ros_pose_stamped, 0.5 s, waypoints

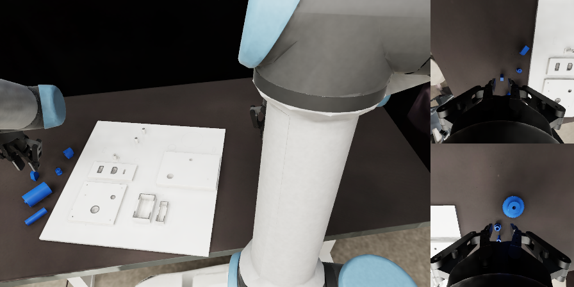R 477 -246 53, 0 0 -100, -28 -96 0, 44. L 476 383 61, -1 0 -100, -26 -97 0, 32. Camera -127 -14 708, 67 -8 -74, -15 -99 -2
right_pose: {position: {x: 0.4770, y: -0.2465, z: 0.0533}, orientation: {x: -0.990, y: 0.139, z: 0.001, w: 0.001}}
right_gripper: {position: 0.0439}
left_pose: {position: {x: 0.4761, y: 0.3833, z: 0.0612}, orientation: {x: 0.992, y: -0.130, z: -0.003, w: 0.001}}
left_gripper: {position: 0.0316}

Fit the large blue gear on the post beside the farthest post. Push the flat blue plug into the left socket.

right_pose: {position: {x: 0.5135, y: -0.2932, z: 0.0553}, orientation: {x: -0.991, y: 0.135, z: 0.001, w: 0.001}}
right_gripper: {position: 0.0542}
left_pose: {position: {x: 0.4760, y: 0.3833, z: 0.0611}, orientation: {x: 0.992, y: -0.129, z: -0.003, w: 0.001}}
left_gripper: {position: 0.0315}
